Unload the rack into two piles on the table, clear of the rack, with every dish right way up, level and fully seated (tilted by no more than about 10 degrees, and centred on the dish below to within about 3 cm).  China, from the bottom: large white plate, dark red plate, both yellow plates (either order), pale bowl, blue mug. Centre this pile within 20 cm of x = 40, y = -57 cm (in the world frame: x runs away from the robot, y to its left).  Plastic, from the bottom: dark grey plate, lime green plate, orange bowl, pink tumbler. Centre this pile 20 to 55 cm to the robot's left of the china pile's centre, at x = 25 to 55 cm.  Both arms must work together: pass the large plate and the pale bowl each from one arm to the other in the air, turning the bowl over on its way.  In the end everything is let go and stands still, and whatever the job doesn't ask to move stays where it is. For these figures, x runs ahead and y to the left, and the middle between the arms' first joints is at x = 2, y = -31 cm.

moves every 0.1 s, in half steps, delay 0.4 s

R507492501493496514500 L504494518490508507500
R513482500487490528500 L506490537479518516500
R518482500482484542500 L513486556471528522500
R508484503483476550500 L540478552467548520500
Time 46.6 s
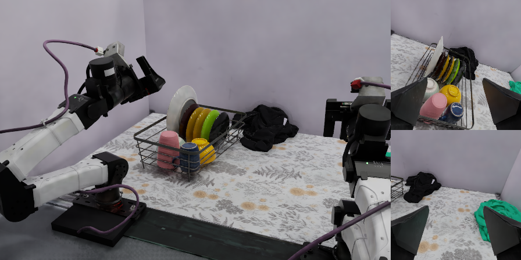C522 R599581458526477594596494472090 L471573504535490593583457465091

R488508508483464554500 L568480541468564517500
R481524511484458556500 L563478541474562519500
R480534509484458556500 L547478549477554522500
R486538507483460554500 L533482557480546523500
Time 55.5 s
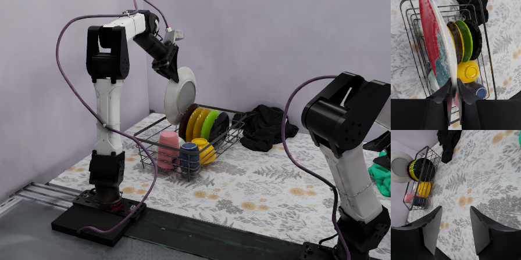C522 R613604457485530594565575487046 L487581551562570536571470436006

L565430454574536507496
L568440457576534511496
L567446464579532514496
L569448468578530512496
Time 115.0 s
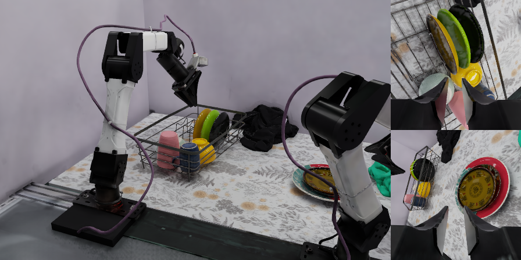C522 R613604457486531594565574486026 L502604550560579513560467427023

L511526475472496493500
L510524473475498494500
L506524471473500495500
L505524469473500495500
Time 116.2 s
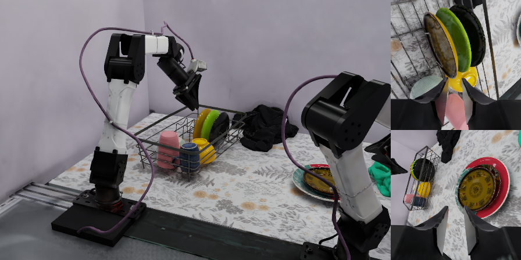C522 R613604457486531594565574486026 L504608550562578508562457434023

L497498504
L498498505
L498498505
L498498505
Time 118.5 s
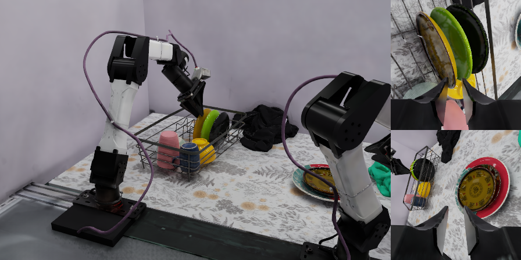C522 R613604457486531594565574486026 L508614549563578505562454437023

L507516497
L507516497
L505514497
L504510498
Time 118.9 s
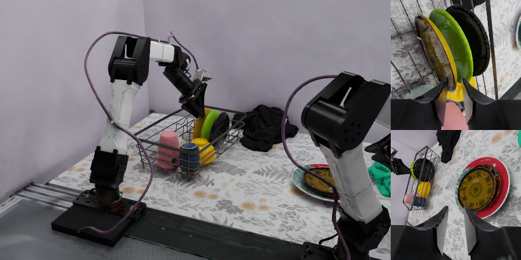C522 R613604457486531594565574486026 L509615549563578505562454437023

L500504500
hold
hold
hold
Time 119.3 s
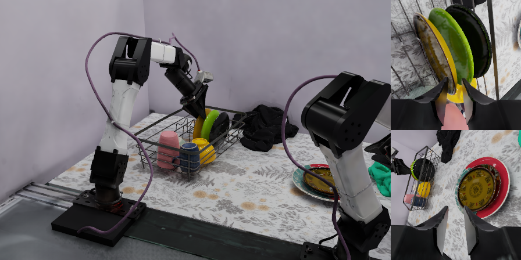C522 R613604457486531594565574486026 L510617549562578505562455436023

L499498498499500498478
L499498498499500498478
L500498500499500498487
hold
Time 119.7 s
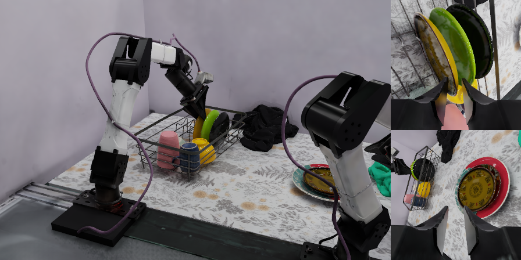C522 R613604457486531594565574486026 L510617549561579505563455437023

L501470497503502496500
L502442495506502495500
L501408488515502491496
L500374485524502485496
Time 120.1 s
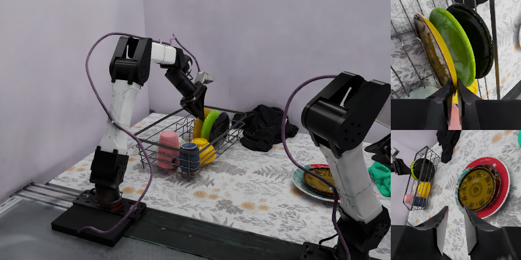C522 R613604457486531594565574486026 L510617549561579505563455437006

L500340480537502476496
L500356487534502478496
L500354482539504475496
L508368483541508474496
L510370480545512473496
L520374473550518474496
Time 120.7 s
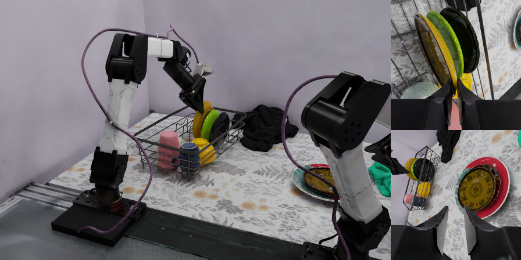C522 R613604457486531594565574486026 L509607547564576510562458434006

L531378472556524478496
L547406465558532486496
L562432458558538493496
L569456454557540500496
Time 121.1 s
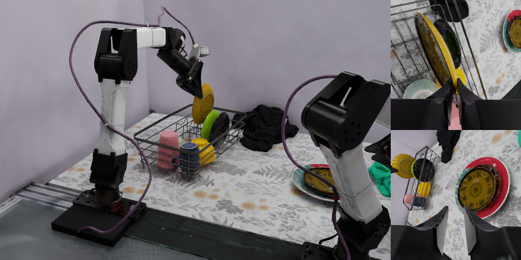C522 R613604457486531594565574486026 L508593544569570520559463428006

L566468458559540503496
L575474452557540504496
L575480452557538504496
L570476461559534503496
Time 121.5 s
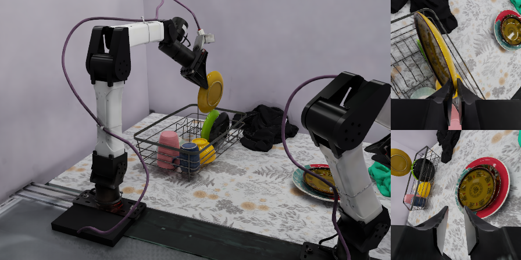C522 R613604457486531594565574486026 L514585538574563524547477415006

L571482458554532503496
L573486462554530503496
L571480471557528500496
L570474476558526497496
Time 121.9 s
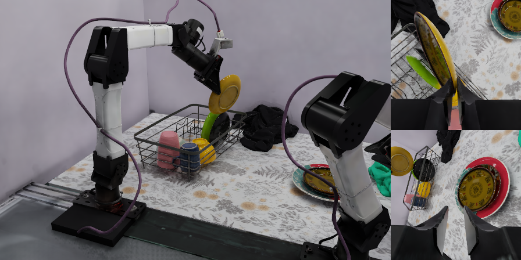C522 R613604457486531594565574486026 L524587529575563521529497404006

L573470477557526493496
L576472478557526493496
L578476477554524492496
L578484479552524493496
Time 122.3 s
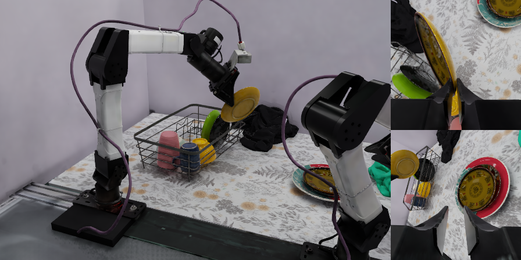C522 R613604457486531594565574486026 L534593518573566516510513401006

L581492480550524494496
L583498479551524496496
L583498479548522495496
L585496478550524494496
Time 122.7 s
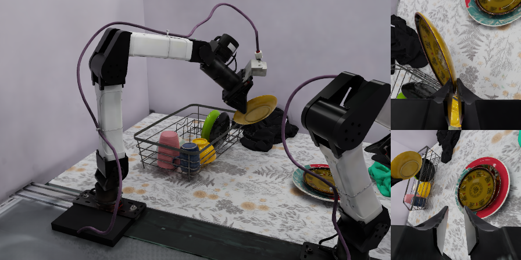C522 R613604457486531594565574486026 L544596510574565516494531405006

L585494478549524492496
L583494479549524492496
L585494478548524493496
L584496476547524491496
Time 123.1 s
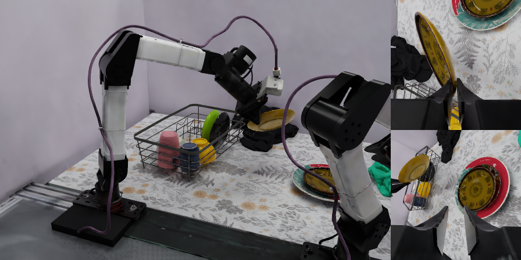C522 R613604457486531594565574486026 L553602502573567516478545413006

L588494476547524491496
L591486477548526489496
L595480476550526488496
L597472477550528485496
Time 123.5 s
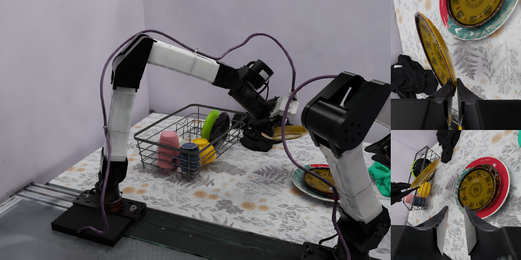C522 R613604457486531594565574486026 L563610495571569516462556426006

L600466478550528483496
L584450492540522481496
L577450495537520480496
L572450499535518481496
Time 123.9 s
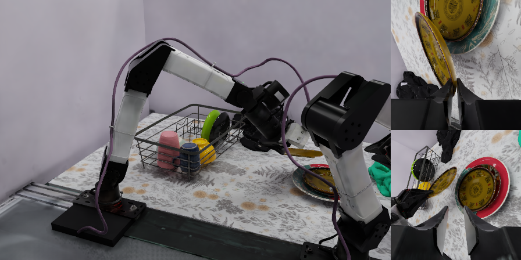C522 R613604457486531594565574486026 L571620487568572515447562443006

L573452497535516479496
L566450500528512480496
L558452497526512481496
L555446501524510480496
